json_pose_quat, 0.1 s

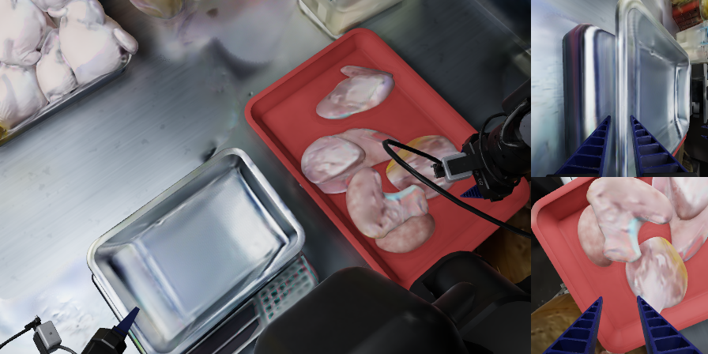R 142 -454 160, 8 21 -97, 91 -42 -2, 45. L 326 190 135, 43 -67 -60, 2 -66 75, 27. Camera 141 23 1026, 26 -20 -94, -61 -79 0
{"right": {"position": [0.142, -0.454, 0.160], "rotation": [0.069, -0.836, -0.536, -0.090], "gripper": 0.045}, "left": {"position": [0.326, 0.190, 0.135], "rotation": [0.400, 0.889, 0.099, 0.199], "gripper": 0.027}}

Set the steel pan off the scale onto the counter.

{"right": {"rotation": [0.069, -0.837, -0.536, -0.089], "gripper": 0.044}, "left": {"position": [0.325, 0.185, 0.133], "rotation": [0.402, 0.888, 0.100, 0.199], "gripper": 0.028}}
